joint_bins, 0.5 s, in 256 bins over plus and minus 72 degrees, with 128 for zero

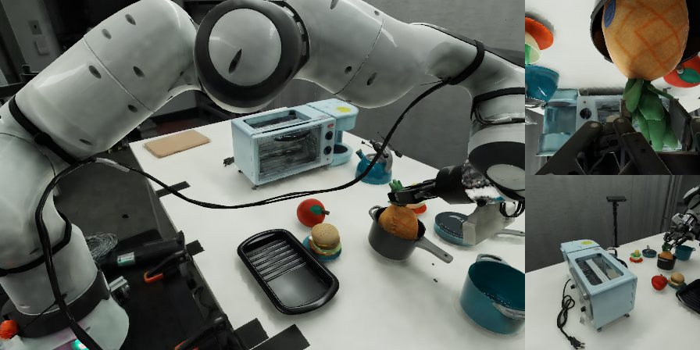R joints -13 58 -25 -65 64 82 -132, 673 -128 157, 1 80 -60, -100 5 4, 39. Camera 101 -452 554, 45 74 -50, 84 -54 -4

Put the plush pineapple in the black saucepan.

128 128 128 128 127 126 130 220
